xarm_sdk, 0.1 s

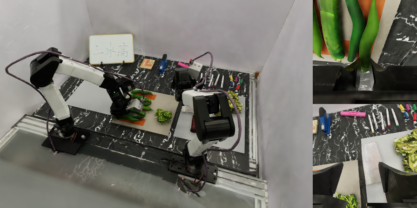R 360 -195 142, 93 -5 -37, -11 -98 -14, 88. L 164 106 26, 3 -21 -98, -99 -15 0, 16. Camera -427 -285 829, 66 21 -72, 30 -95 -1
right.set_servo_cartesian([359.5, -194.7, 142.0, -159.7, -66.5, -25.0])
right.set_gripper_position(850)
left.set_servo_cartesian([164.3, 106.0, 26.3, -179.9, -12.5, -81.4])
left.set_gripper_position(152)

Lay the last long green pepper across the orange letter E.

right.set_servo_cartesian([359.6, -194.9, 142.2, -159.6, -66.6, -25.2])
left.set_servo_cartesian([164.2, 105.9, 26.2, -179.8, -12.5, -81.3])
left.set_gripper_position(277)
